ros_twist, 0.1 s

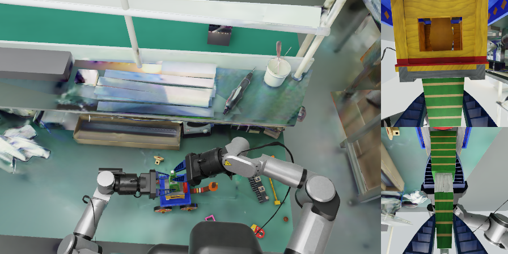R 351 114 347, -9 70 -70, -99 -13 0, 23. L 348 126 224, 13 -96 -26, 99 14 0, 45. Camera 57 56 1356, 45 1 -89, 6 -100 2

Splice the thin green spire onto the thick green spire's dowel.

right_twist: {linear: {x: 0.000, y: 0.000, z: 0.000}, angular: {x: 0.00, y: 0.00, z: 0.00}}
right_gripper: {position: 0.012}
left_twist: {linear: {x: 0.000, y: 0.000, z: 0.000}, angular: {x: 0.00, y: 0.00, z: 0.00}}
left_gripper: {position: 0.036}
